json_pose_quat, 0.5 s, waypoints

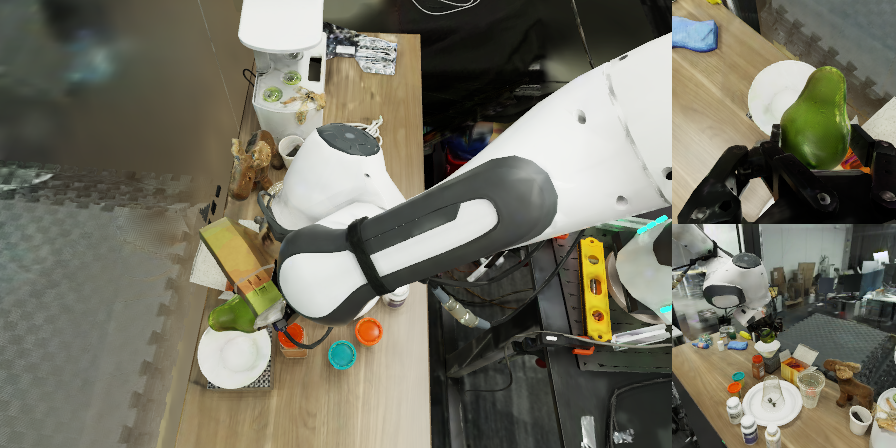R 716 144 200, 42 33 -85, 65 -76 2, 61. Camera 571 318 854, 3 -45 -89, -100 -7 0
{"arm": {"position": [0.716, 0.144, 0.200], "rotation": [0.086, -0.902, -0.333, -0.262], "gripper": 0.061}}

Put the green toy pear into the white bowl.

{"arm": {"position": [0.738, 0.178, 0.181], "rotation": [0.098, -0.898, -0.329, -0.276], "gripper": 0.021}}
